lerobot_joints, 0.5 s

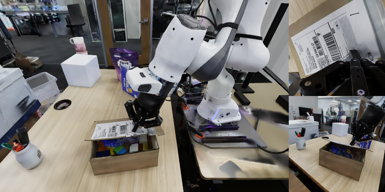R joints 55 -16 -20 -152 -38 154 0, 397 274 163, 37 5 -93, -86 39 -32, 0. Camera 370 591 537, 0 -80 -60, -100 0 0
{"j1.pos": 55.2, "j2.pos": -15.6, "j3.pos": -20.4, "j4.pos": -152.5, "j5.pos": -38.1, "j6.pos": 154.5, "j7.pos": 0.3, "grip.pos": 0}

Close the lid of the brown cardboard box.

{"j1.pos": 54.7, "j2.pos": -13.2, "j3.pos": -19.9, "j4.pos": -152.7, "j5.pos": -39.5, "j6.pos": 156.8, "j7.pos": 2.1, "grip.pos": 0}
